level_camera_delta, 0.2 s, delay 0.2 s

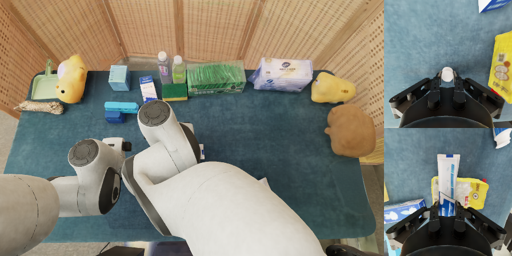R -77 741 192, 0 100 0, 7 0 -100, 38. L -227 806 120, 5 100 0, 100 -5 3, 29. Camera 831, 1 93 35, 100 -1 0

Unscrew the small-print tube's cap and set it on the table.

R500500500500500500517 L500500500500500500519
